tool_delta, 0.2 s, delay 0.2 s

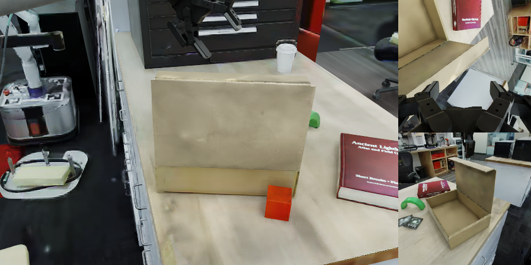R 41 219 689, 60 68 -43, 65 -72 -24, 76. Camera 574, 0 53 85, 100 0 0

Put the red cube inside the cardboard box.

R429594518526518479501
